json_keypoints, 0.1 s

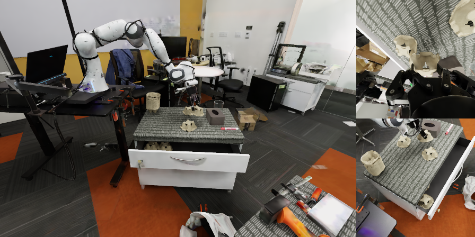R 765 -5 115, 28 -30 -91, 42 89 -16, 73. Camera 817 -1062 598, -15 87 -47, 99 17 0
{"arm": {"points": [731.5, 30.1, 224.3, 745.6, -46.7, 122.1, 784.6, 36.0, 107.3]}}

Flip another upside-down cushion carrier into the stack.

{"arm": {"points": [700.2, 26.8, 269.6, 692.6, -29.7, 154.3, 742.9, 47.4, 150.1]}}
